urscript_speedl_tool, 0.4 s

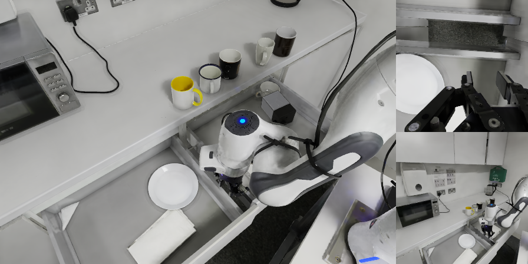R 91 745 345, 0 100 3, 66 2 -75, 39. Camera 710, 0 80 61, 100 0 0

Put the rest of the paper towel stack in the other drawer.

speedl(in_tool([-0.299, 0.013, 0.039, 0.00, 0.01, -0.04]), a=5)
rq_move(143)
